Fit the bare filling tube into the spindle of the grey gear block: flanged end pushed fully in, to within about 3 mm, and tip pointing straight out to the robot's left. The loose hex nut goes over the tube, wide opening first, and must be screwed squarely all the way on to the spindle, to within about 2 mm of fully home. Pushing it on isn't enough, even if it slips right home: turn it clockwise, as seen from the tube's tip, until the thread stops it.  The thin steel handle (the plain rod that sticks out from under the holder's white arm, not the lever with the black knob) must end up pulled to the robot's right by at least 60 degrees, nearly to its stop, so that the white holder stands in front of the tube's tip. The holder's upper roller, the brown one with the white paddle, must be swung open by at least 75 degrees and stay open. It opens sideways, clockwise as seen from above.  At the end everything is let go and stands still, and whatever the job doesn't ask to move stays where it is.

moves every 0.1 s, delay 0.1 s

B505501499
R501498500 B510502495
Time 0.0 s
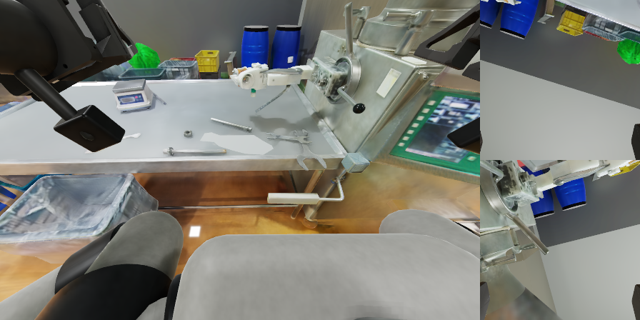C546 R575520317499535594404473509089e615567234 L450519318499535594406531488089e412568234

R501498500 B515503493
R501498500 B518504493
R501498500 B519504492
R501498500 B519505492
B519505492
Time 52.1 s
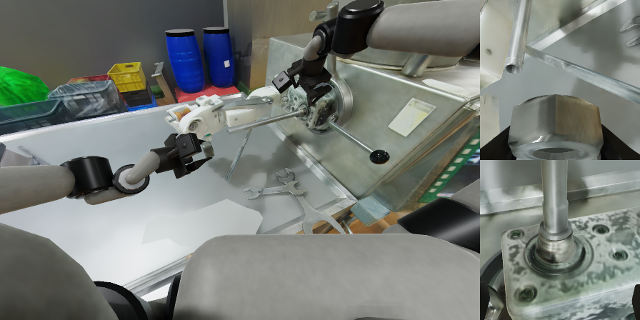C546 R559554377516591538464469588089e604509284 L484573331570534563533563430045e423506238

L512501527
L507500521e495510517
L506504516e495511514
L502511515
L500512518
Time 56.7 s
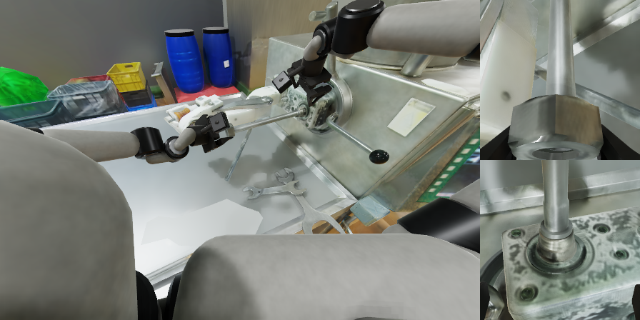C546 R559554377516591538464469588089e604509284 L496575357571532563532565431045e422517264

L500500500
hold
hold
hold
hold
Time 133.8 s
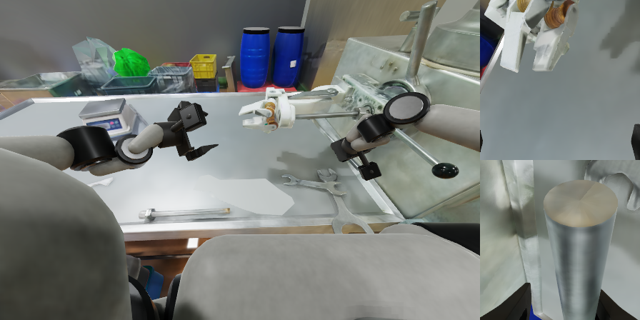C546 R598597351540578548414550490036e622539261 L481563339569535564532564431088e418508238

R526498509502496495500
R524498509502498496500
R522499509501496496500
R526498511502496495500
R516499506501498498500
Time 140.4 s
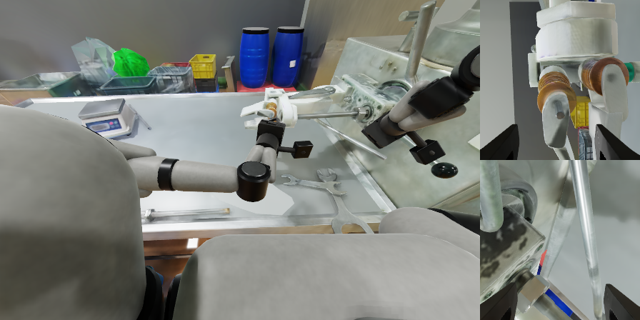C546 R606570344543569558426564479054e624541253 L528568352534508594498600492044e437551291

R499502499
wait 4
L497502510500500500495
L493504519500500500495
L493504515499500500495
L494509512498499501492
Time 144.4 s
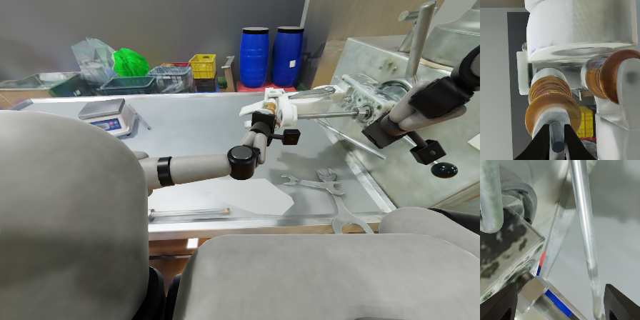C546 R606570344543570557426564478054e624541253 L525569367540509591497600492008e433556288

L468501517501503501500
L468501520501503501500
L469501523501503501500e486500487
L471501525501503501500e489503490
L477502524500504501500
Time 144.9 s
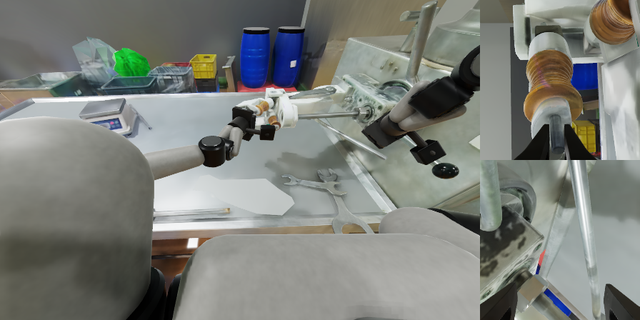C546 R606570344543570557426564478054e624541253 L513570375548508587497600493008e424553281

L480502524500504501500
L482501526500504501500
L485501526500505500500
L490502517e502511502
L493502516500501501500e504514502
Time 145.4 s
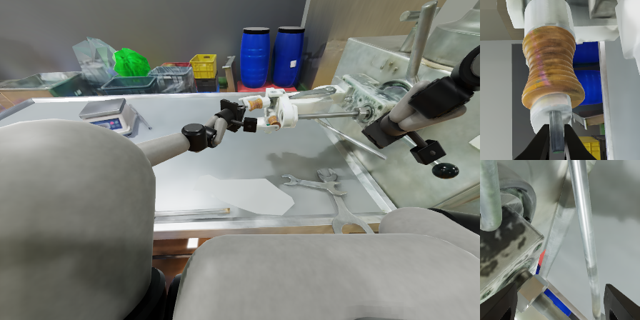C546 R607570344543570557426564478054e624541253 L505570386556508583496600493008e423553281

L495501516500502501500
L495502518499503501500
L497502511
L498502510
L498502510500501501500
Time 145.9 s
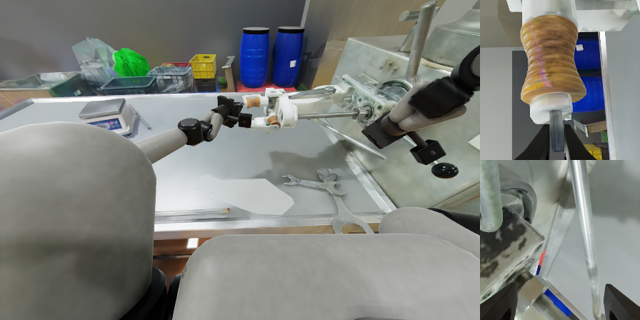C546 R606570344543570557426564478054e624541253 L502570392559508580496600494008e425556283

L498502511
L498502510499501501500
L498502509e505508504
L498503509499501501500e505508504
L499501509
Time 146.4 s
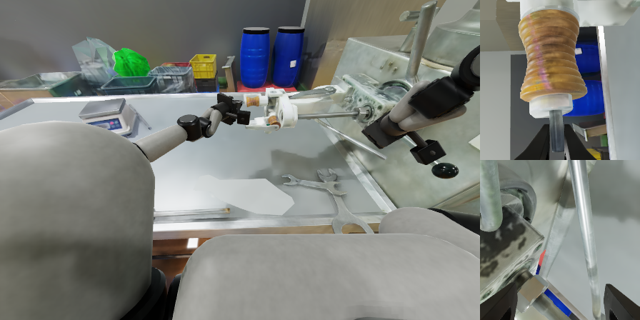C546 R606570344543570557426564478054e624541253 L502570396561508579495600493008e427558285

L499501506
L499502503
L499502502
L499502501
L499502501
L499502502
L499502502
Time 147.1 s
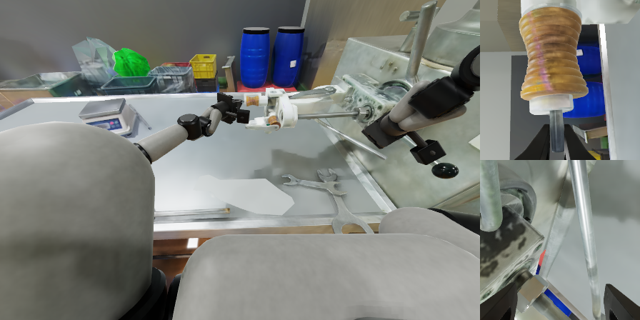C546 R606570344543570557426564478054e624541253 L502570398561508579496600493008e428559286

L499502501
L499502500
hold
hold
L500501500500501500514
L500501500500501500507
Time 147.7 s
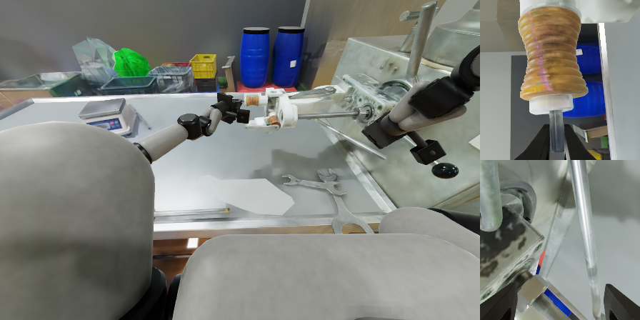C546 R606570344543570557426564478054e624541253 L502570398561508579495600493010e428559286

hold
L502498499
L502499499
hold
hold
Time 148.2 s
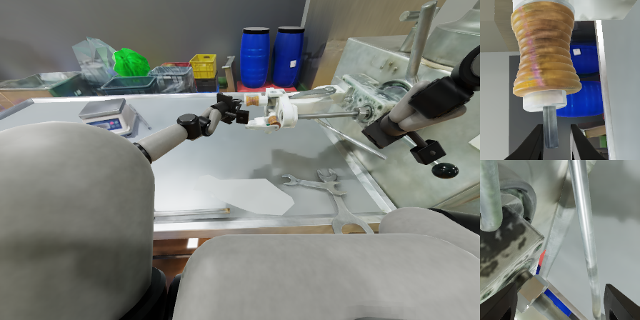C546 R606570344543570557426564478054e624541253 L501571398561509579495600493015e428559286

L500500500501500500514
L500500500501500500514
L500500500500500500509
hold
hold
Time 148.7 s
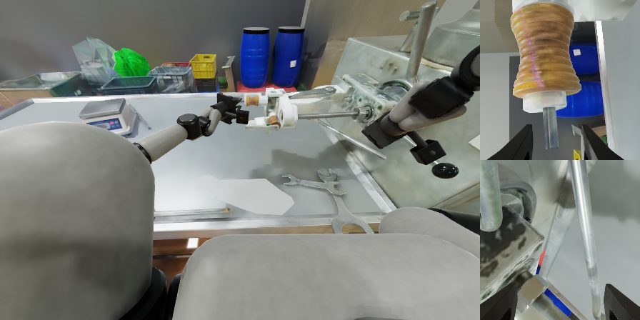C546 R606570344543570557426564478054e624541253 L501571398561509578494600493028e428558285

hold
L496500495500500500506
L491499489500500500506
L485498482500500500506
L480500480
L478499477499499500514
L479498477499499500513e481492477
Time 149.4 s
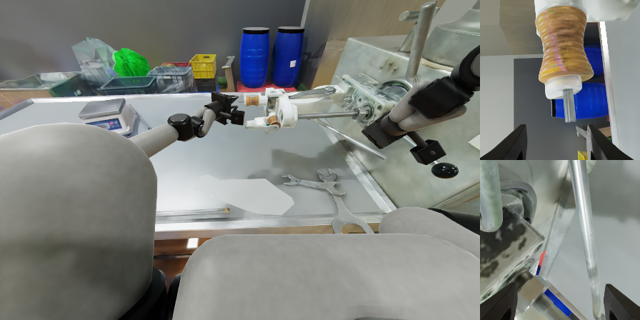C546 R606570344543570557426564478054e624541253 L497567391562508578494600494037e423555280

L482496480500499500508e484493479
L488503489
L491504491498499500512
L491500490499499499512
L491498489500500500508
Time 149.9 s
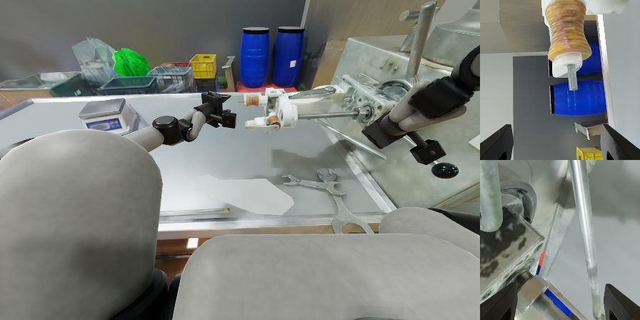C546 R606570344543570557426564478054e624541253 L491564384562508578494600494054e417550273

L491501492
L493501493e495502492
L496499493e496504492
L496504493
L496507493
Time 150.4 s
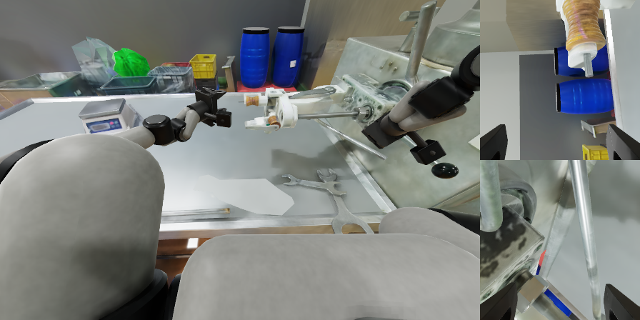C546 R606570344543570557426564478054e624541253 L487561380562506579495600496058e414548269

L496504494
L498502496
L499503498
L500502499
L500502499
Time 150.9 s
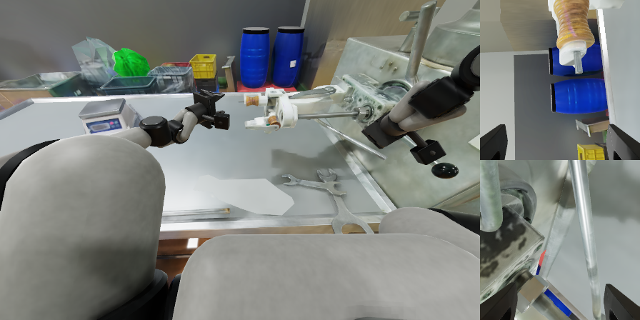C546 R606570344543570557426564478054e624541253 L486562379561509578494600494058e413546268

L500502498
L500502499
L501502499
L500502500
hold
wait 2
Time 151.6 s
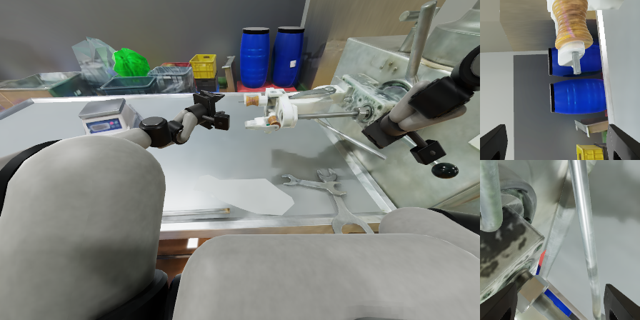C546 R606570344543570557426564478054e624541253 L486563379561509578494600494058e413546268

hold
hold
hold
hold
hold
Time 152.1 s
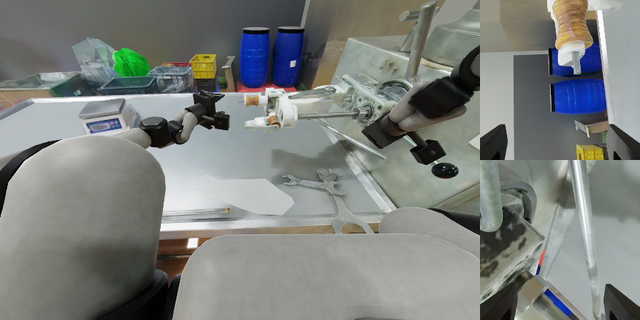C546 R606570344543570557426564478054e624541253 L486563379562509578494600494058e413546268

hold
hold
hold
hold
hold
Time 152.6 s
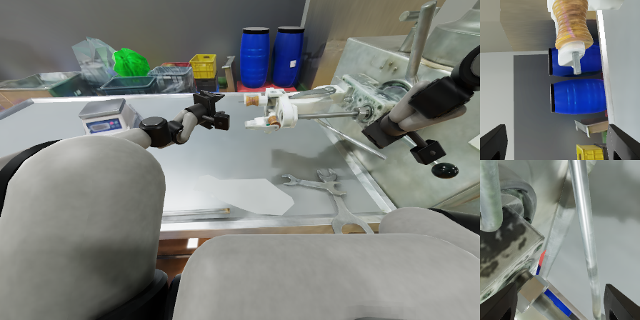C546 R606570344543570557426564478054e624541253 L486563379562509578494600494058e413546268

done
